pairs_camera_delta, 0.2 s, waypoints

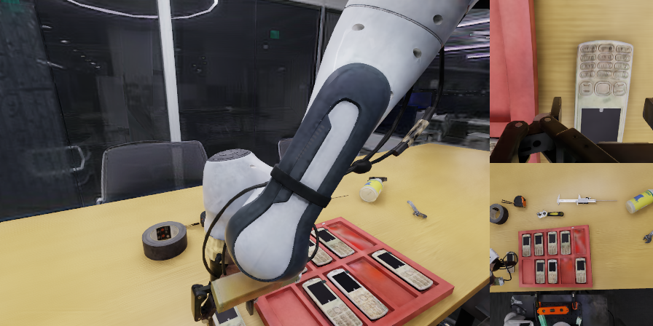R -29 315 477, 0 96 29, -90 12 -42, 79. Camera 473, 0 -95 -31

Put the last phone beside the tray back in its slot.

position x=-3 y=+4 z=+7 rotation rx=+1.1 ry=+0.3 rz=-0.5 grip=+1
